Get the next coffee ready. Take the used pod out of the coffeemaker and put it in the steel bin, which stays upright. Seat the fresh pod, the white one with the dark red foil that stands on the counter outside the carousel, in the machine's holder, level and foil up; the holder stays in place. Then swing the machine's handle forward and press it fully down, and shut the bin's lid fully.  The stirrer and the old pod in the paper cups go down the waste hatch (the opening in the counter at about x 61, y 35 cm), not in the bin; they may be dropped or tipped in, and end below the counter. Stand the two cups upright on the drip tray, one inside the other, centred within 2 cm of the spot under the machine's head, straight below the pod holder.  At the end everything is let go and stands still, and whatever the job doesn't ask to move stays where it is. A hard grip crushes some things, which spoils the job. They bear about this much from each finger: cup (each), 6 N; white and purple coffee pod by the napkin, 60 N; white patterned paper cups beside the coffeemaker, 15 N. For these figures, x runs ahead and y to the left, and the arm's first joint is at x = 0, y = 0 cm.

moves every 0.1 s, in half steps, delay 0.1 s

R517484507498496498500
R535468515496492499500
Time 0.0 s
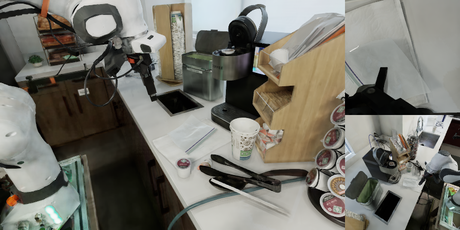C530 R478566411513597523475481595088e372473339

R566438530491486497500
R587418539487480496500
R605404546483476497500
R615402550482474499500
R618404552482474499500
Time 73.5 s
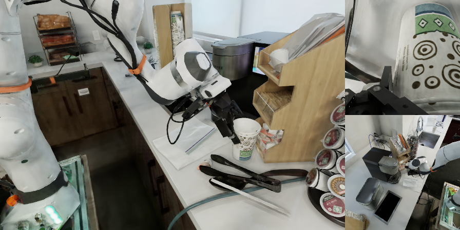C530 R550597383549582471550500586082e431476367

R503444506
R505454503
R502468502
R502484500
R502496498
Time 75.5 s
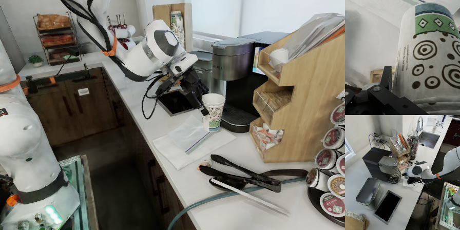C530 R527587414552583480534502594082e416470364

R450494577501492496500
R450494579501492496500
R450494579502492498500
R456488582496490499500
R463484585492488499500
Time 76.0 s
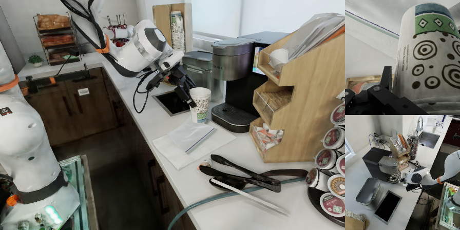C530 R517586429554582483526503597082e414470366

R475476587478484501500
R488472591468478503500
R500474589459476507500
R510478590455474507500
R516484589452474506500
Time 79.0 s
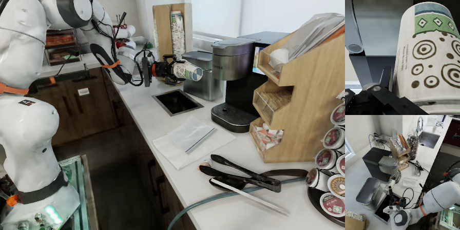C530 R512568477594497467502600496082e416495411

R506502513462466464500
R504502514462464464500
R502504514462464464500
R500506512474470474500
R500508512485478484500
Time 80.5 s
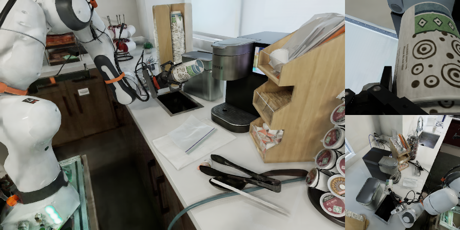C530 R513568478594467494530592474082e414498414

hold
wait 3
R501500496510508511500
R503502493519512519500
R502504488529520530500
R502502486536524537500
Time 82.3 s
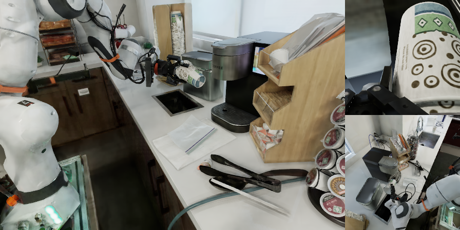C530 R515572471590525465486594530082e417487403

R497518466548524525500
R496520464548524525500
R494520461550524522500
R493522457550524520500
R490522453552524518500
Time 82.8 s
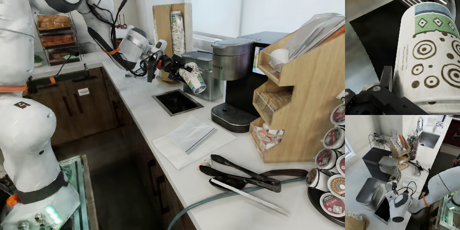C530 R518574467581547465481578560082e419483396

R488522449552524518500
R488522447551524516500
R487520445551524514500
R487520445551524512500
R487522445552524510500
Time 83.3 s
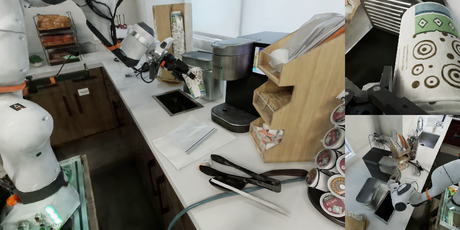C530 R519578462573563473486553583082e420479387

R487522443552524510500
R489522441552526508500
R489520443548524507500
R488516447543522503500
R488512453535518503500
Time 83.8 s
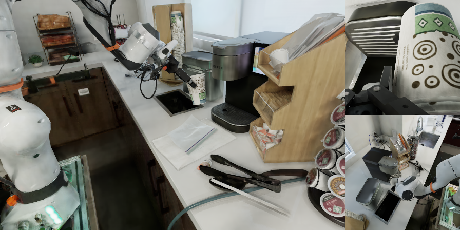C530 R520582454568572485497523597082e419475379

R488506465522512500500
R491504469518510501500
R496504472518510499500
R499504470520510499500
R501506467522512499500
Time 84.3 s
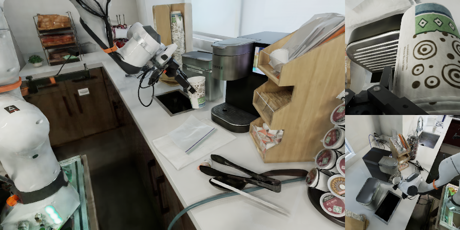C530 R519583451567574491504509600082e418473375

R501504467520510499500
R498502474512508498500
R497498478506504499500
R495496485
R496496486
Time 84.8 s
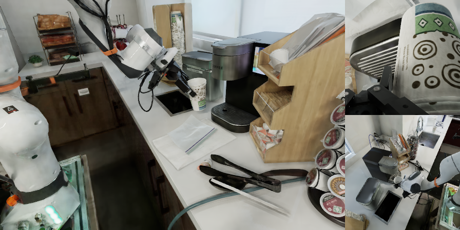C530 R519584449567574495508500600082e418472373

R498496486
R500498486
R500498488
R499498492
hold
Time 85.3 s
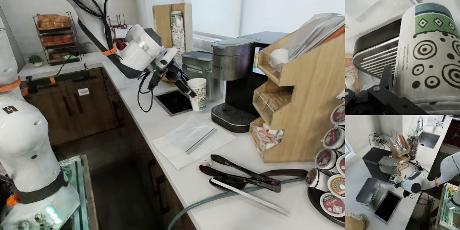C530 R519584447567574494508500600082e417472372

hold
hold
hold
hold
hold
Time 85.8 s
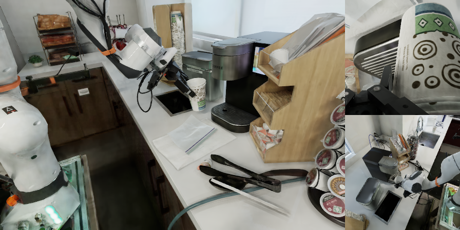C530 R519584447567574495508500600082e417472372

hold
R524502498
R546502497
R568502497
R585504503
R594508505
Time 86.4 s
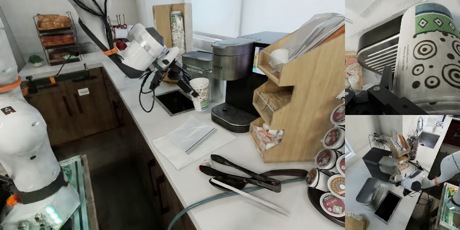C530 R524583444567574494510499600082e419473372

R597512509
R591514512
R581514513
R561514515
R553514516
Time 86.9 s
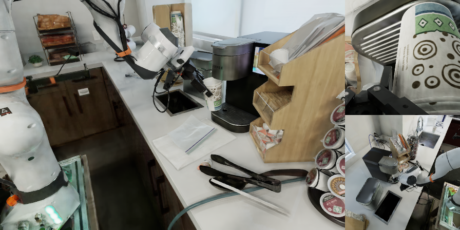C530 R537583443568573494509499600082e424475375

R547512515
R543512513
R536510512
R532514511
R530518511
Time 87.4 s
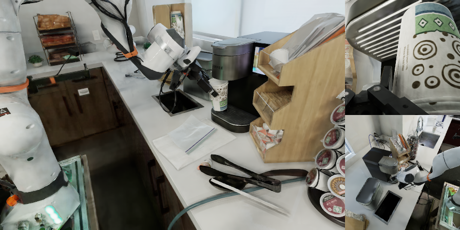C530 R542584443568573494509499600082e427477377

R530520511
R530520511
R528522512
R526518512498498502507
R522514511498498502507
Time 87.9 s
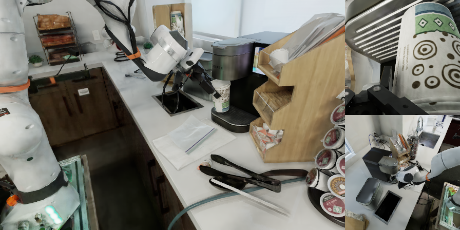C530 R544586443568573494509499600083e429478378

R520510511498498502505
R518508511
R516508512
R516510510
R514510510
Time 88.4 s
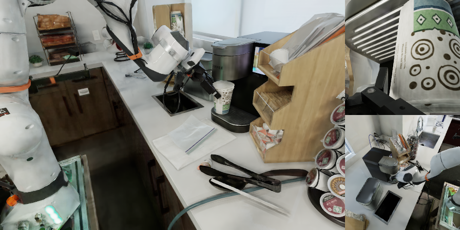C530 R545586444567574494509500600089e430479379

R509508509
R503504508
R499500506
R496498503
R496496501
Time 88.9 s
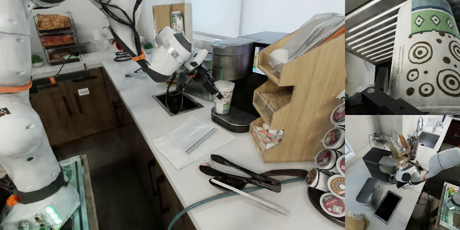C530 R546587445567574494508500600089e431480380

R495498497
R497498496
R497498494
R497498496
R497498496
R495498497
R495498497
R495498497
R495498497
R495498497
R495498497
R479496493
R462494490
R444488491
R430482493
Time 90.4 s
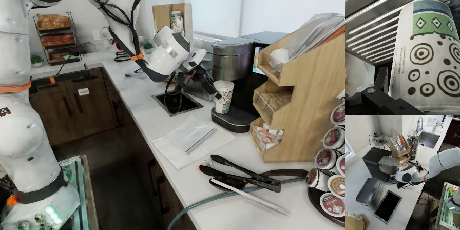C530 R543587445567574495508500600089e429479379

R422474496
R419470499
R421466500
R427466500
R439468498
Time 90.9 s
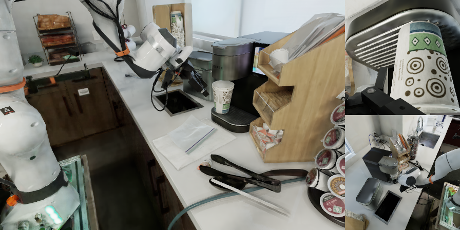C530 R530583446566575495508500600089e422474375

R459478496
R467482495
R471486497
R472486500
R474486502
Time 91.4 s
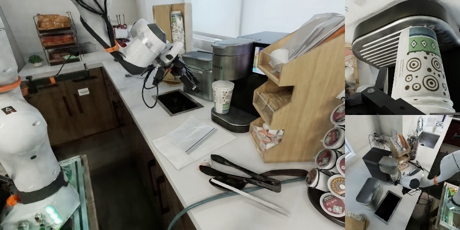C530 R524579446567574495507501600089e417472371

R476486502
R478488501
R478488500
R478490501
R484492501
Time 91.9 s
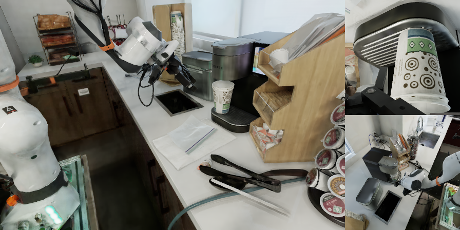C530 R520578447567574495507501600089e415471370

R490494500
R494496499
R496498499
hold
hold
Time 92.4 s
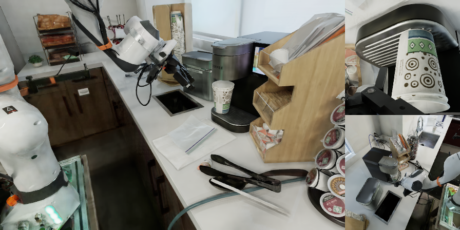C530 R519577447567574494508501600089e414471369

hold
hold
hold
hold
hold
hold
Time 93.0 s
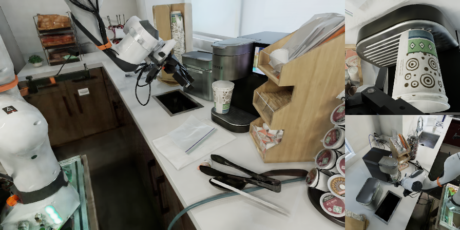C530 R519577447567574494509500600089e414471369

hold
hold
hold
hold
hold
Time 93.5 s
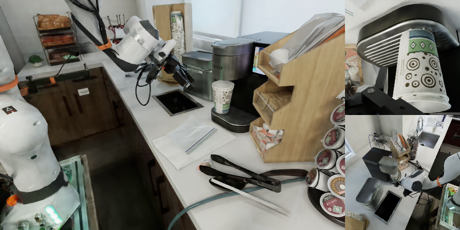C530 R519577447567574494509500600089e414471369

hold
hold
hold
hold
hold
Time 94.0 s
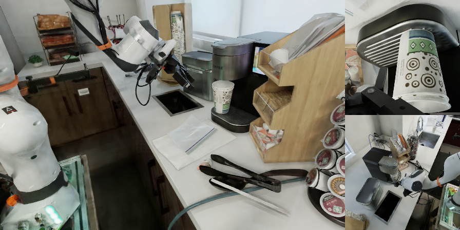C530 R519577447567574494509500600089e414471369

done
